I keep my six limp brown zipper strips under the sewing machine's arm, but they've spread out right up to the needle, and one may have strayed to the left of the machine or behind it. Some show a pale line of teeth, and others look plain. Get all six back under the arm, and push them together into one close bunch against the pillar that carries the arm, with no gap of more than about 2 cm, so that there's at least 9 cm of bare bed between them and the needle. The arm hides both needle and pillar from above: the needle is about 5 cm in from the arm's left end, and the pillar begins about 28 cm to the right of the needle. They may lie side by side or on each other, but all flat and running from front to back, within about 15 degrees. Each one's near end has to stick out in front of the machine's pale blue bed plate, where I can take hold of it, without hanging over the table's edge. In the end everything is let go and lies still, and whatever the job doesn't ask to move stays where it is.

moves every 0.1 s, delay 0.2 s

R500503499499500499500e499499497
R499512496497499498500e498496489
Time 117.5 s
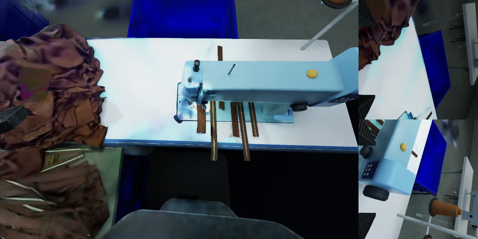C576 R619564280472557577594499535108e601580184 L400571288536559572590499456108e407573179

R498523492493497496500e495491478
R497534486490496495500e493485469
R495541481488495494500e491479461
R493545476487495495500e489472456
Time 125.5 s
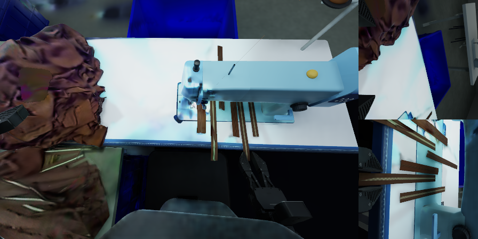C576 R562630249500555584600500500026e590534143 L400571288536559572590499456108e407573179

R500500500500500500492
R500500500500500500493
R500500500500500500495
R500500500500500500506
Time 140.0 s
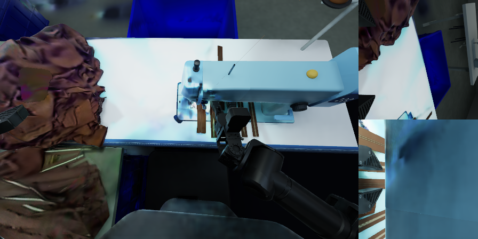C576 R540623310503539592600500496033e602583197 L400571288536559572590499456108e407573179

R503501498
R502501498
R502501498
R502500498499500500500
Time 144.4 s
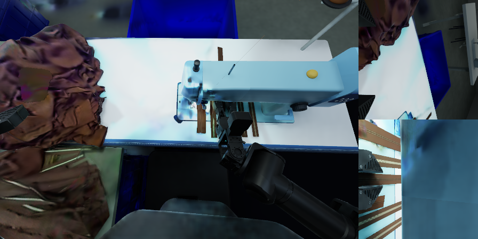C576 R542626307505541591600500495023e603582195 L400571288536559572590499456108e407573179

hold
R500499496
R500499491
R499501485
R499502484
R498503483
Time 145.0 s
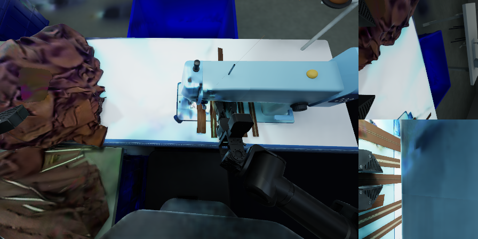C576 R543625305505540591600500494023e604582194 L400571288536559572590499456108e407573179

R498502484500499500500
R498502484
R499502484
R499502483
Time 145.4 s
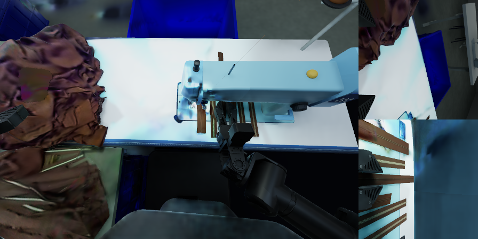C576 R542625299505540592600500495023e605580191 L400571288536559572590499456108e407573179

R499502483500500500500
R499502484
R499503484
R499503484
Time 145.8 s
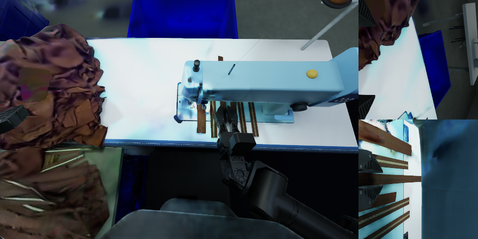C576 R542625293505539592600500495023e606578188 L400571288536559572590499456108e407573179

R499503485
R499503489
R499503490
R499503490
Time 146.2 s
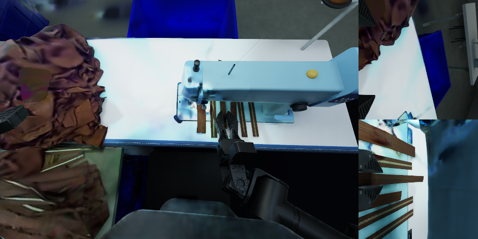C576 R542625288505539592600500495023e607576185 L400571288536559572590499456108e407573179

R500504490
R500504491
R500503491
R499503492
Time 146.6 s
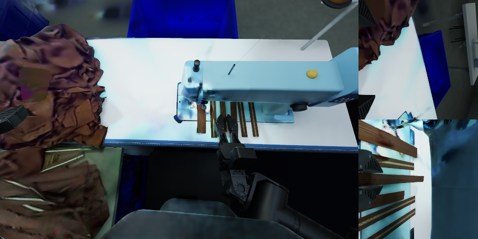C576 R542625285505539592600500495023e607575184 L400571288536559572590499456108e407573179

R499504493
R500503495
R500503497500500500514
R500502498500500500509
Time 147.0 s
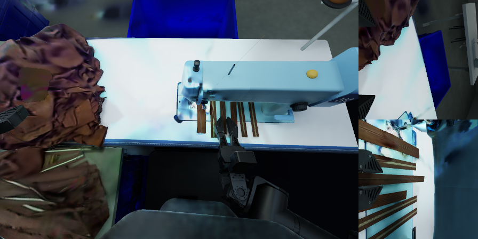C576 R542626283505539592600500495023e608574183 L400571288536559572590499456108e407573179

R499502498500500500506
R499501498
R499502498
hold
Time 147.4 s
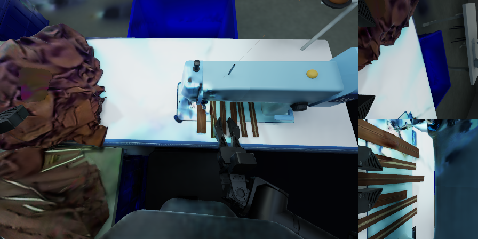C576 R542626282505539592600500495031e608574183 L400571288536559572590499456108e407573179

R501495500499499500500
R502488500499497500500
R504484502499497500500
R502491501
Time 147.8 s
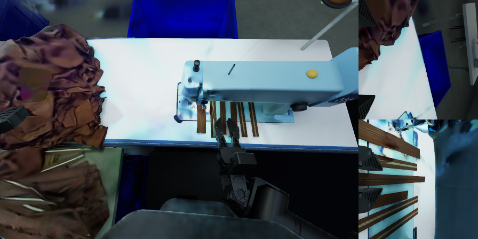C576 R542625282504540592600500496031e608574183 L400571288536559572590499456108e407573179

R501496501
hold
hold
hold
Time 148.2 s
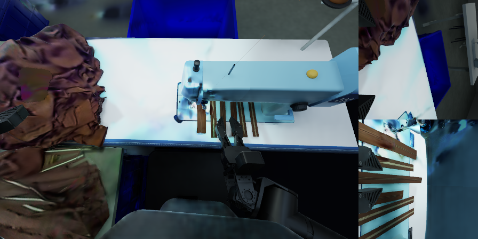C576 R542622282502540591600500498031e612571184 L400571288536559572590499456108e407573179

R504499497499499500506
R507498495499499500506
R509496493499498500509
R510495492499498500507
R511495491499498500505
R511496491
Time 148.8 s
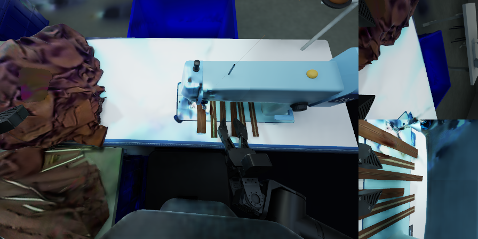C576 R545621280500542591600500500039e616568184 L400571288536559572590499456108e407573179

R510496492499498500500
R510496491499498500512
R510496491499499500512
R510497490498499500509
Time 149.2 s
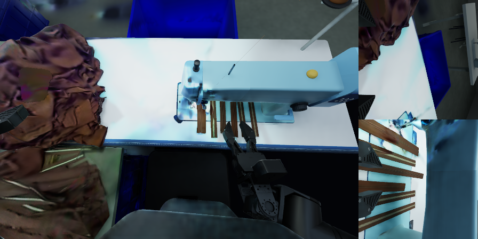C576 R550619277498543590600500502044e622561185 L400571288536559572590499456108e407573179

R510496490
R511496490
R510496490499499500500
R507497493
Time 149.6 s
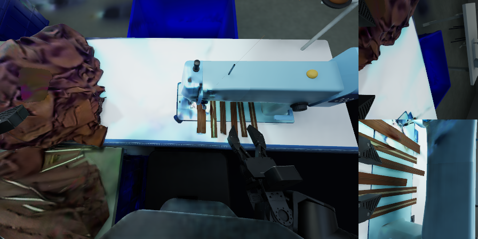C576 R554618273497544590600500503054e627555187 L400571288536559572590499456108e407573179

R507498493499499500518
R508497491498500500518
R509497490498500499513
R509497490498499500505
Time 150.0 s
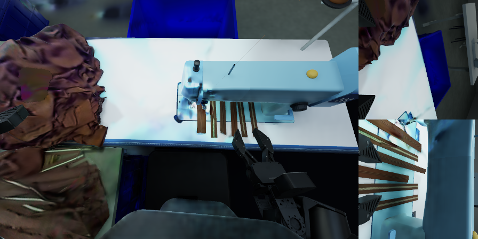C576 R557616270496546589600500504062e630550190 L400571288536559572590499456108e407573179

R509497490
R508497490
R507498491499500500500
R506499492498500499514
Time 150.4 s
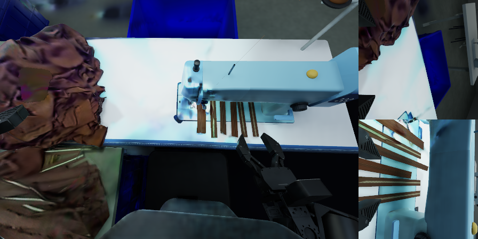C576 R561615266496548588600500505071e633545193 L400571288536559572590499456108e407573179

R506499493499500499514
R505499494499500500511
R504499494
R504499494
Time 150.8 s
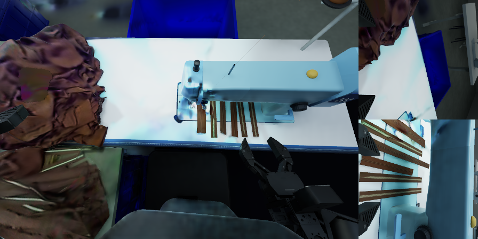C576 R564614263496549587600500504083e635541195 L400571288536559572590499456108e407573179

R504499495
R504500495499499500500
R503500496
R503499496
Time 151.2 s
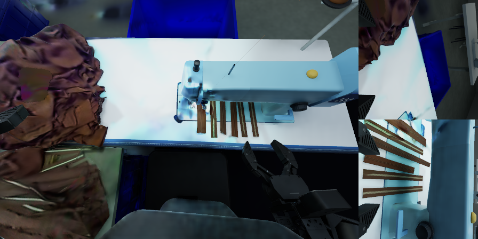C576 R565614261496549587600500504085e636539197 L400571288536559572590499456108e407573179

R502499496
R502500497
R502500497
R502500497499500500500
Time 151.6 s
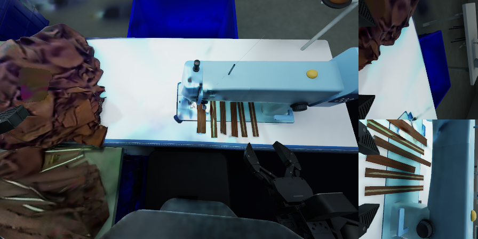C576 R566613260496550586600500505085e637538199 L400571288536559572590499456108e407573179

R502500497
R501499498499500500505
R501499498500500500505
R501500498
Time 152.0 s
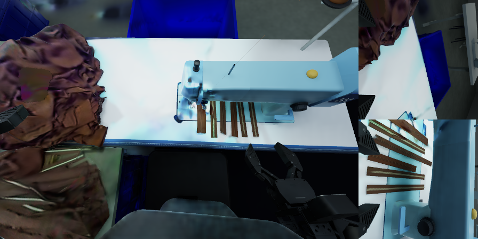C576 R567613259496551586600500505085e637537199 L400571288536559572590499456108e407573179

R502500498
R502500498
R502500497
R502500497
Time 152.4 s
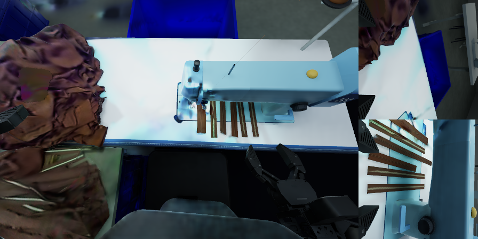C576 R568613258496551586600500505090e637537200 L400571288536559572590499456108e407573179

R502500498499500500500
R501500498
hold
hold
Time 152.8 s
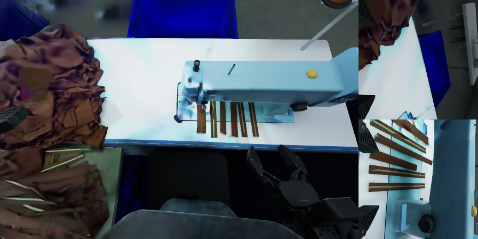C576 R568613258496551586600500505090e638536201 L400571288536559572590499456108e407573179

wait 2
L501501502e500500500
L503504506500501501500e498500502
L508508512501504503500e496499503
L512512519501505504500e494499505
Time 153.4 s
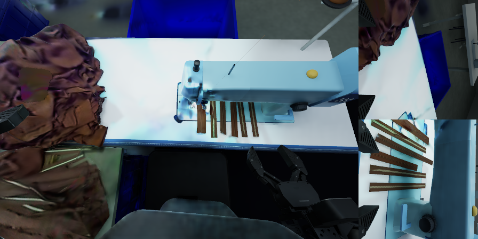C576 R568613257496551586600500505090e638536201 L400572288536559572590499456108e406573179

L517517524501506504500e492498507
L524520527502508504500e491498508
L531524529502509504500e491498508
L537527530503510504500e490498510
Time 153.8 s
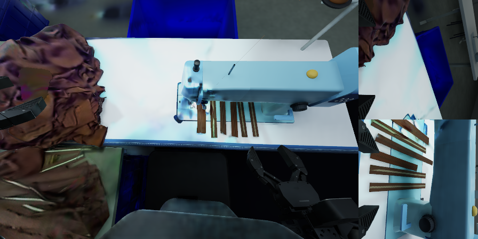C576 R568613257496551586600500505090e638536201 L405576297537559571586506450108e404573181

L545529529504510504500e490497510
L552531525504510503500e490497510
L560532520504511501500e490496511
L565532515504511499500e490496511
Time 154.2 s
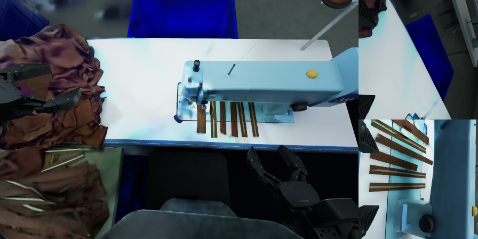C576 R568613257496551586600500505090e638536201 L420586310542557571579516441108e400572185

L568533507504511498500e490496510
L571532498504510497500e491496509
L571531489503509495500e492495508
L570529481502508493500e492495507
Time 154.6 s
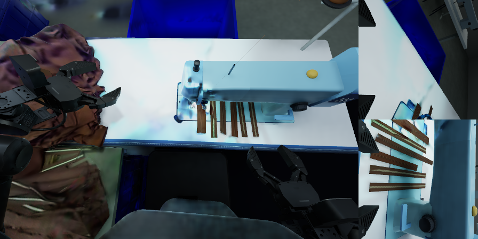C576 R568613257496551586600500505090e638536201 L446598316552551569570521432108e396570189

L565527474501506493500e492494507
L560525467500505492500e492494506
L555522462498504492500e493494505
L547520459497503492500e494494504
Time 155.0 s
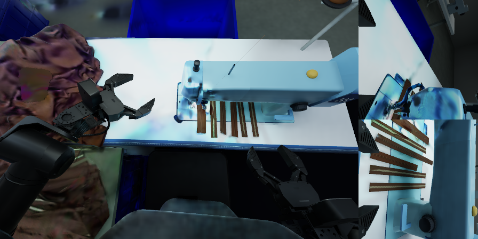C576 R568613257496551586600500505090e638536201 L473607310562542566566519427108e393568193

L540515458497502492500e494494503
L532515459496501493500e494494503
L526512462496500494500e495494503
L520510467496500495500e496495502
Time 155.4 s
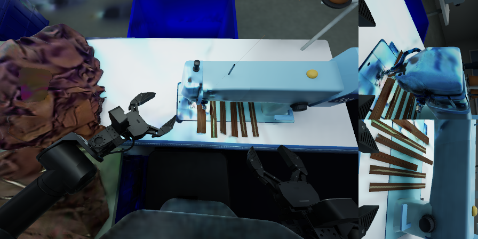C576 R568613257496551586600500505090e638536201 L491613295568536564566510425108e390566194

L515508472496500495500e497496502
L509506480497500497500e497497501
L505504487e498498501
L502501495e499499500
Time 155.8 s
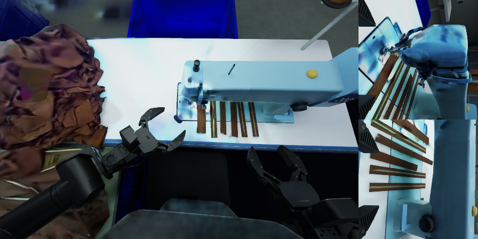C576 R568613257496551586600500505090e638536201 L498616283570534563567502425108e388564195

L501501498
hold
hold
hold
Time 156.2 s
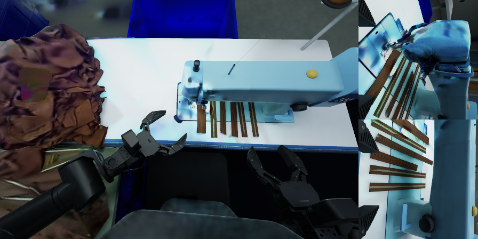C576 R568613257496551586600500505090e638536201 L499617281570534563566501425108e388564195

L502501501499499499491
L504502504499498499491
L506504508500497500473
L507505511500497500477
L506503508500498500483
L506503508500498500473
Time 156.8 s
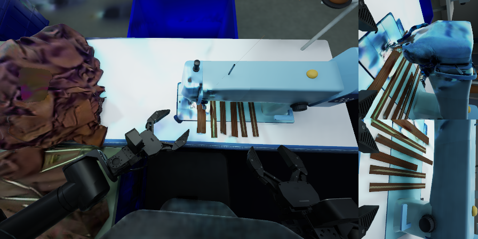C576 R568613257496551586600500505090e638536201 L501618283568534564569500427091e391567194

L508504510500497500479
L506503509500497500484
L506503508500497500474
L507505510500497500478
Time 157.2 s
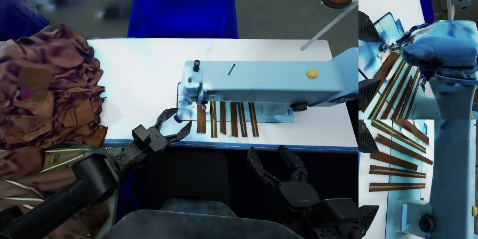C576 R568613257496551586600500505090e638536201 L503620287566534567571500430064e395572194

L506504508500498500484
L506503509501497500474
L508504510501496500478
L507504508500498500484
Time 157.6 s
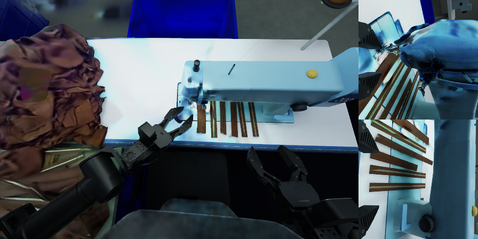C576 R568613257496551586600500505090e638536201 L506621290564534569574500432039e399576194

L506504508500498500481
L507505510500497500485
L506504507500498500490
L506505507500499500492
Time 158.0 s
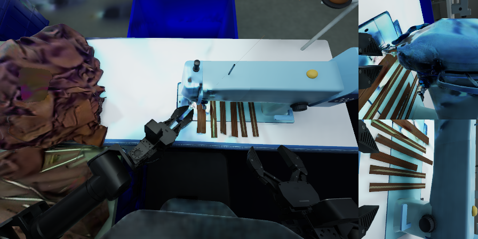C576 R568613257496551586600500505090e638536201 L509623293561534572576500435013e404580194

L508508507500499500495
L506506505
L505506503
L506508504
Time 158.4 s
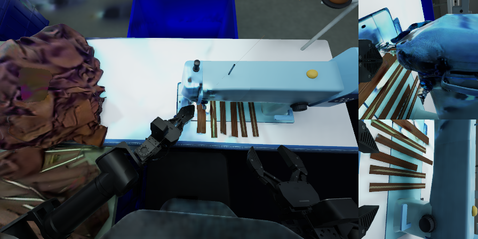C576 R568613257496551586600500505090e638536201 L512625296560534573577500437000e408583195

L506507502
L503505501
L507504499
L512504499
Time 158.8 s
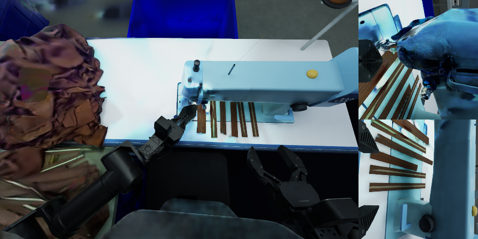C576 R568613257496551586600500505090e638536201 L514627297560533573578500437000e410585196

L513504498
L512504499
L513504499499501501500
L513504498
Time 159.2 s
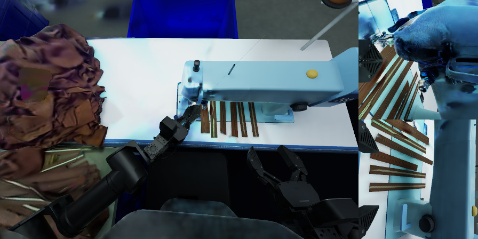C576 R568613257496551586600500505090e638536201 L518627297560533573578500437000e413587196

L513504498
L514504498
L512504498
L512504498499501501500
